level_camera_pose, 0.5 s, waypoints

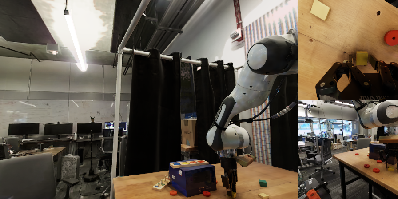R 391 352 769, 2 100 0, -75 2 -66, 44. Camera 370, 0 -15 99, 100 3 0
R598588442502600500425502434044

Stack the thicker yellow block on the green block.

R597588442501600500425500434004
